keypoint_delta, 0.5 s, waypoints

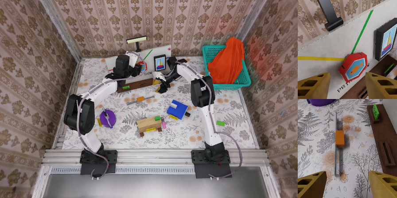R 20 878 582, -77 59 -23, -24 7 97, 54. L -98 735 652, 31 46 83, 92 9 -39, 44. Camera 949, -2 87 49, 100 3 0

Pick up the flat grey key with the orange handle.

R499488497500502498496498506 L467533487535551402557557450
